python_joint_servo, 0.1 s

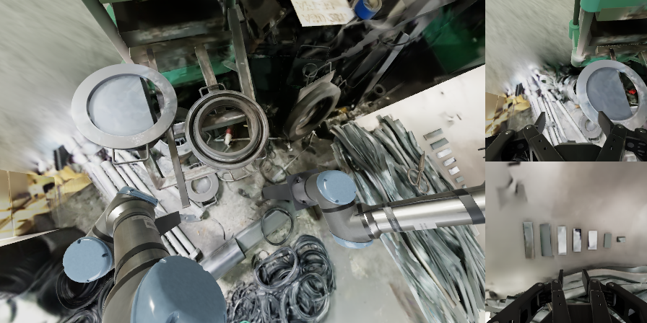R joints -174 -133 -55 -83 90 0, -47 -1169 161, -1 1 -100, -99 -11 1, 36. L joints -44 -54 -111 -87 71 42, 370 447 405, 44 -1 -90, 0 -100 1, 88. Camera 72 2 759, 16 -16 -97, -26 -96 12
right.servo_j([-3.028, -2.314, -0.967, -1.441, 1.569, -0.006])
right.gripper.move(0.036)
left.servo_j([-0.770, -0.938, -1.940, -1.513, 1.238, 0.738])
left.gripper.move(0.088)

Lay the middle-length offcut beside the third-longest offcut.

right.servo_j([-3.013, -2.252, -1.027, -1.444, 1.569, 0.000])
